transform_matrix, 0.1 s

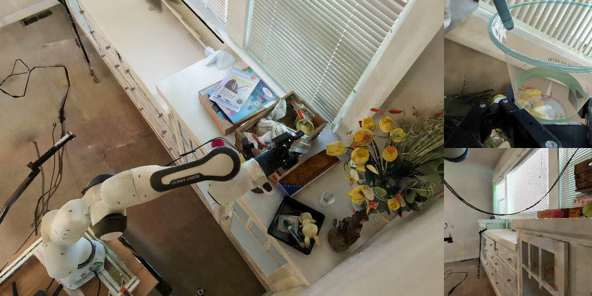R 776 -480 347, 94 -30 16, -1 45 89, 66. Camera 239 -595 1245, 34 29 -89, 66 -75 0
matrix: 0.341 -0.005 0.940 0.776 0.838 0.454 -0.302 -0.480 -0.425 0.891 0.159 0.347; gripper: 0.066

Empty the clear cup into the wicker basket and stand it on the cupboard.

matrix: 0.340 -0.006 0.940 0.776 0.839 0.454 -0.300 -0.479 -0.426 0.891 0.160 0.347
